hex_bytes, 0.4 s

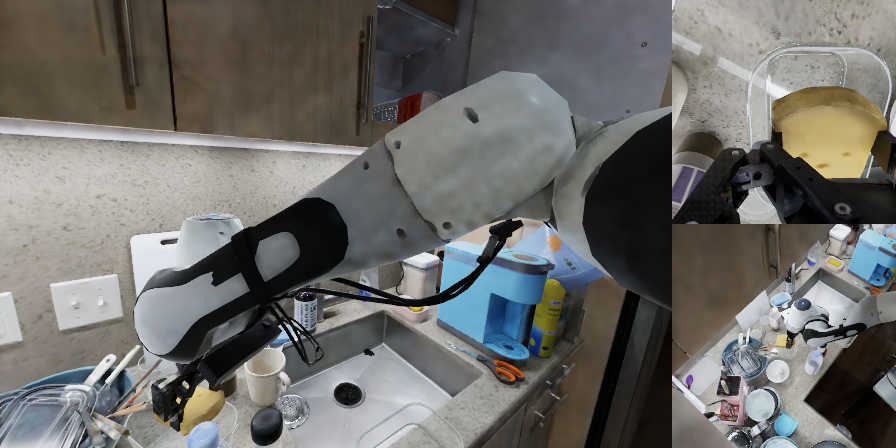R -230 417 391, -15 99 2, -44 -5 -90, 68. Camera 540, 1 21 98, 100 -3 0

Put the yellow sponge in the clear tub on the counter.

7F28149778048447FBAE8
